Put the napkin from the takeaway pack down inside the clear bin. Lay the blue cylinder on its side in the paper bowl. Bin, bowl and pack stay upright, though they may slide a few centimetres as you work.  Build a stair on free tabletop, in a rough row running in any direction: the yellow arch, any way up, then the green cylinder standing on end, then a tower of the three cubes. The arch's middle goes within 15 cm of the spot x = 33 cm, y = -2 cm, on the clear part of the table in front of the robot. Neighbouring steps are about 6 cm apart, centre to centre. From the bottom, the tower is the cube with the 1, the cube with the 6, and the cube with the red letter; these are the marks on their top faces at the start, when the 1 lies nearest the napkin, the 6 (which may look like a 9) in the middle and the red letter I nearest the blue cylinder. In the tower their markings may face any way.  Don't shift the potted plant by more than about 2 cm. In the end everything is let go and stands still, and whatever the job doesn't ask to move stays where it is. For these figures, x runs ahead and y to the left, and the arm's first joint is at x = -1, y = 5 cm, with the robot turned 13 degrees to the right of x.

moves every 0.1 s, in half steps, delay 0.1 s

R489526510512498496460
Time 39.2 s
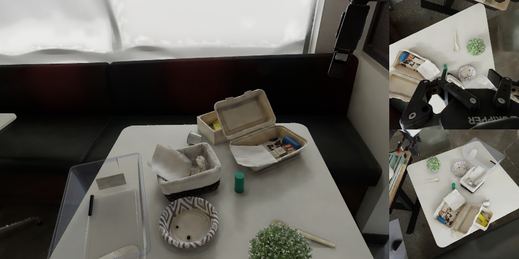C534 R559548356485598488453482413088e654464280

R478554517521494491460
R473568522527492488460
R470584527532492485466
R468588531536494484476
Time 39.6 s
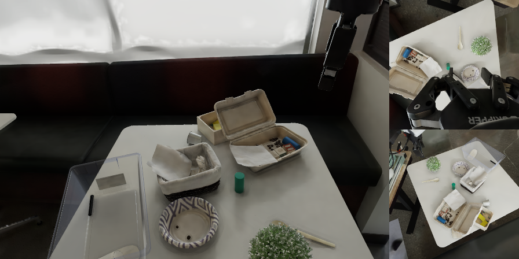C534 R555556358488599497456493410054e650463282

R470580531534494487486
R471580533534494487500
R471582535534494487500
R473576536532496487500
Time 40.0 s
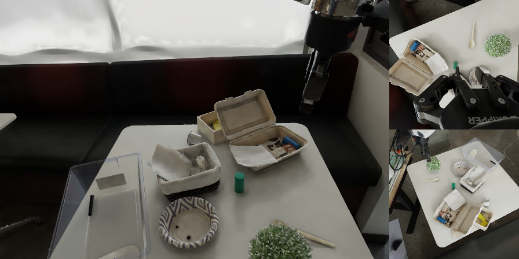C534 R550568362495599514460511409040e642461285

R471580535534496487500
R469582535534494487500
R469576533532494487500
R466580531533494489500
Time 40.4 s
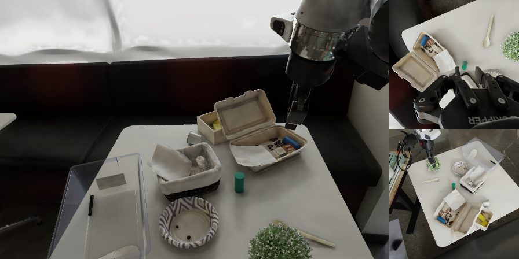C534 R546579366501595531466530411040e631459289

R463584534533494489500
R462576532531494491500
R457580535529494492500
R449580538531494491500
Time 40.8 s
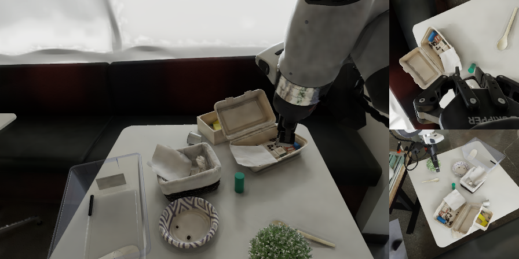C534 R544589369506589546472545415040e620459295

R449574536529494492500
R447578538529496490500
R445580541533496489500
R447576540531496491500
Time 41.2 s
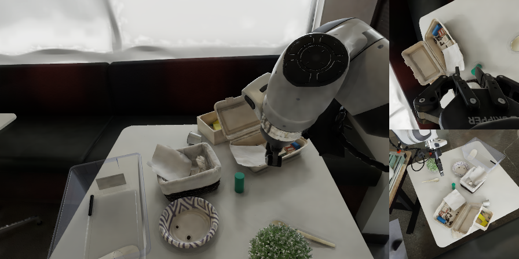C534 R539600373508581558479559422040e608462308

R445580539533496491500
R447580536533494491500
R448574534533494491500
R457556527525496494500
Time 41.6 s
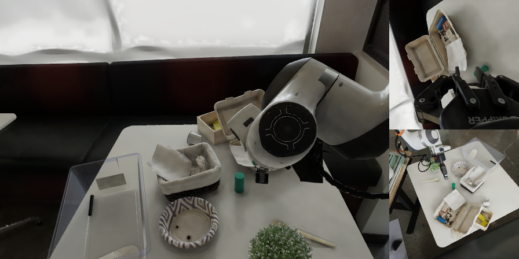C534 R533613377510569572486572432040e595470321

R463548526521498495500
R468536527522498497500
R472530528522498497500
R476526526520496497500
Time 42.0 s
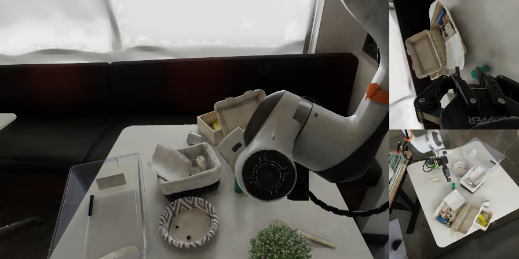C534 R530620379512563577490578438040e586478327

R477522522516498498500
R481518521516498500500
R481514521514498500500
R483512519514498500500
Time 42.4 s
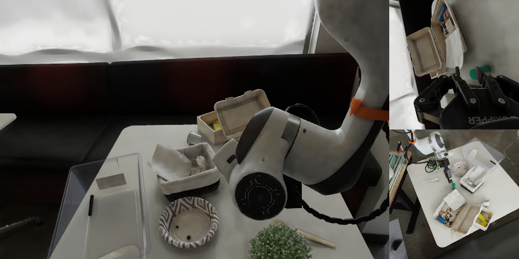C534 R528624380512559580492581442040e581482329

R483512519514498500500
R484508517514498500500
R488504514512498500500
R490500512510498502500
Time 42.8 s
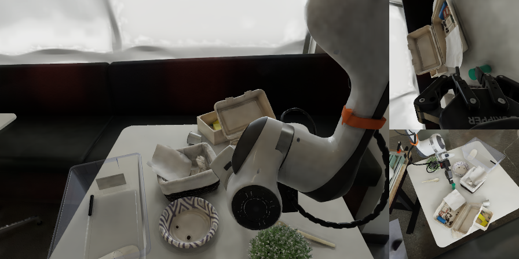C534 R527626381512556582494583444040e578485330

R492494511509500503500
R492492513509500503500
R492490513507500503500
R493494509506500501500
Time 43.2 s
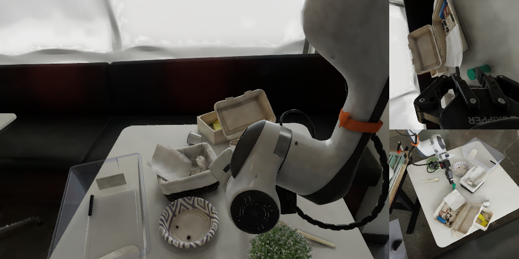C534 R526626382512554583493584446040e577486330

R497498505
hold
hold
hold
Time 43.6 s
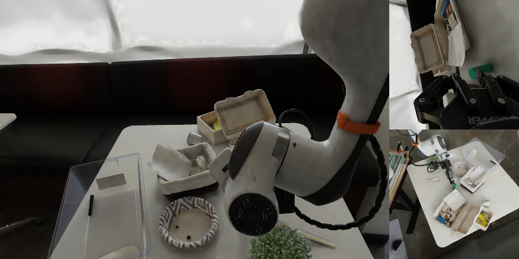C534 R526625383512553584493585448040e577486329

hold
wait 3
R504512526
R505522546
R505526546
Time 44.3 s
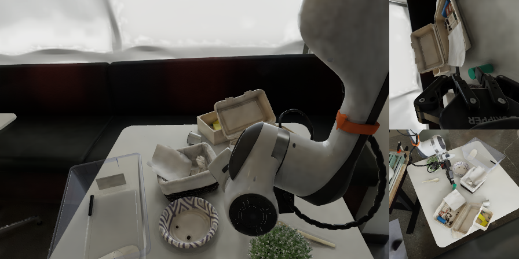C534 R526626384511552585493585448040e576487330

R505534546
R504538538494500503500
R501536534492500503500
R500534528492500503500
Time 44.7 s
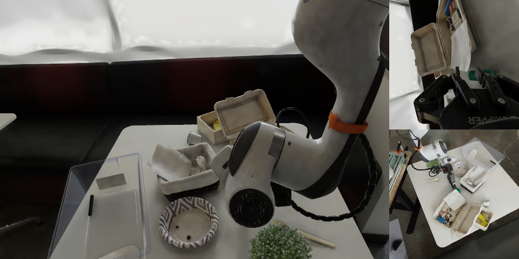C534 R527629392512550586494586450040e575490333

R500528524492500503500
R499524518494500503500
R498522514494500503500
R500522514494500503500
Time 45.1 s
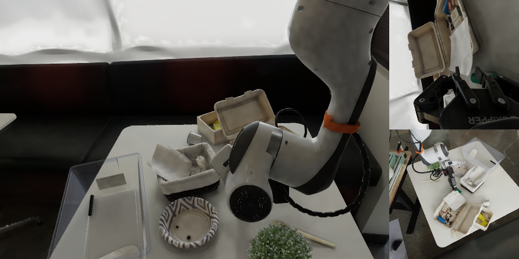C534 R527631396512550586494586450040e575492335

R500522514492500503500
R500522514492500503500
R499518508492500501500
R499514504492500501500
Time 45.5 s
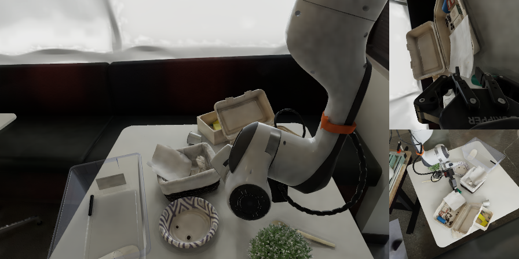C534 R528633398512550586494586450040e574493336

R498512498492498501500
R498510498494498501500
R500508498494498501500
R502508498494500501500
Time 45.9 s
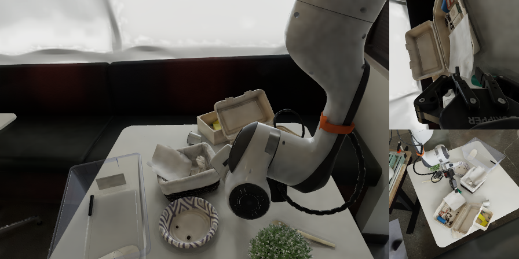C534 R527634398511551585494586450040e574494337

R502508498
R502504500
hold
hold
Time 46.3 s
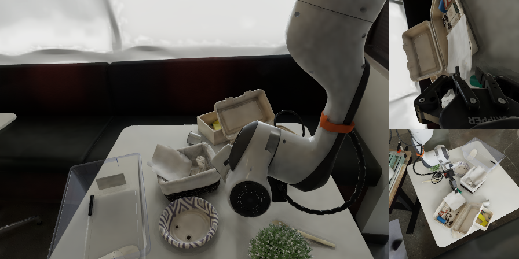C534 R528635398511553584493585448040e575494337

hold
hold
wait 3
R498498498500498500460
R498498498500498500460
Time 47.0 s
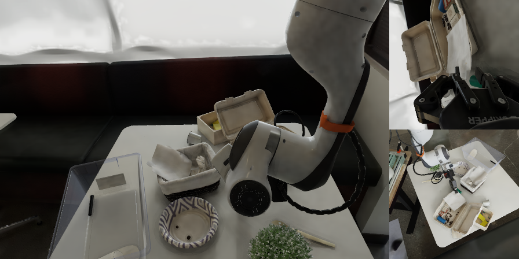C534 R527635398511553584493585447036e575494337

R500498500500500500463
R502498500500500500474
R502498500500500500484
R506502497498500498491
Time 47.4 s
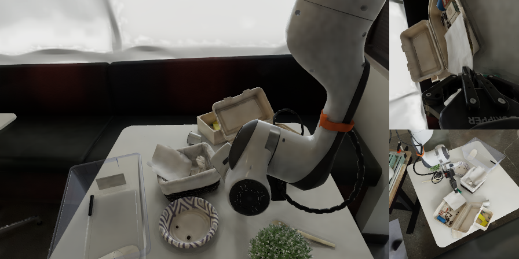C534 R527634399511552584493585448008e575494337

R507488493498500498493
R509468493498500498493
R498424488498500498493
R489384483
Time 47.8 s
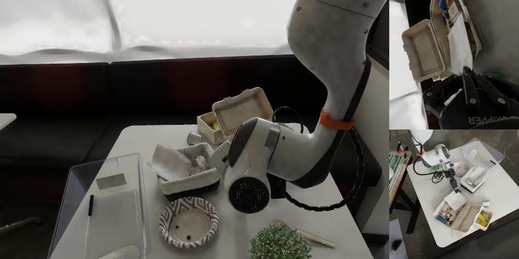C534 R526631400510552585494586449005e577491335

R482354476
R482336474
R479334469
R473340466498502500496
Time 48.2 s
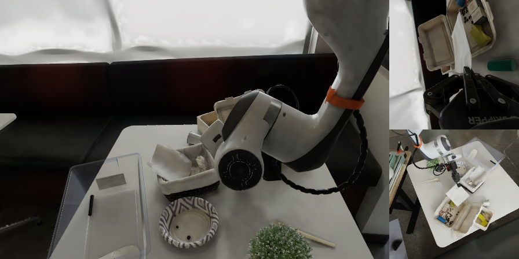C534 R520611398509553585494585448000e583481329

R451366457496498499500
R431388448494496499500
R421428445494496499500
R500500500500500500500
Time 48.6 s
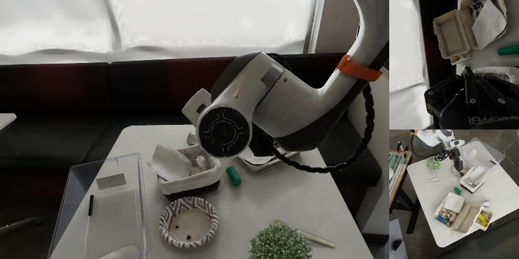C534 R511595393507554584496584447000e588474323

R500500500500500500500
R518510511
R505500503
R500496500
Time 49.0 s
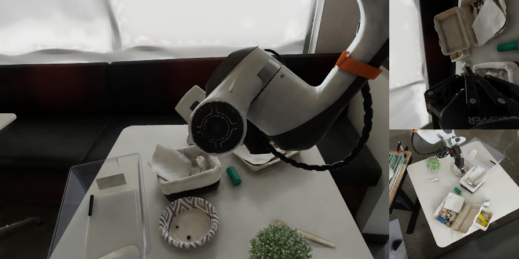C534 R510594392507554584497584446000e588474321

R500496500
R503502493502490490540
R508508489503480477540
R513516482503472465538
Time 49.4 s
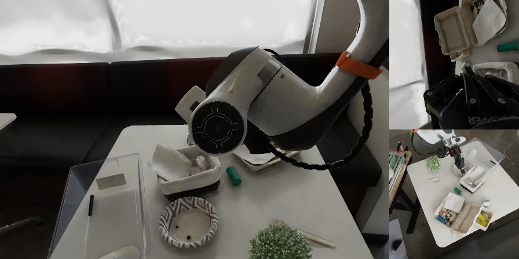C534 R510594392506554584501584446008e588474321

R519520477502468461528
R519520477502466459518
R519520477504466459509
R519518479504466457500
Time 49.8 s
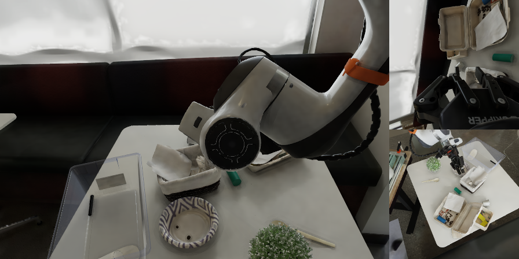C534 R512598388502553585528581449041e588474321

R521518479504466457500
R519518479504464457500
R519518479504464457500
R519516479504464459500
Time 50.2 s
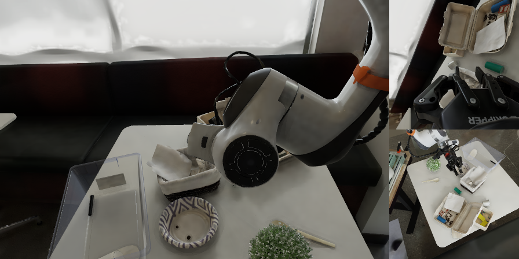C534 R514602385499552586554572457041e588474320

R519516479504466459500
R519514479504466459500
R519514479504466459500
R519514479504464457500
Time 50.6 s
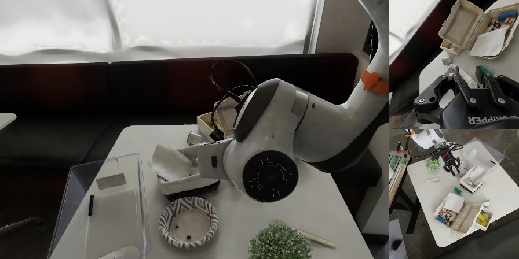C534 R516605382495552585575558469041e587474320

R519514481504464457500
R519514481504464459500
R519512481504464459500
R519512479504466459500
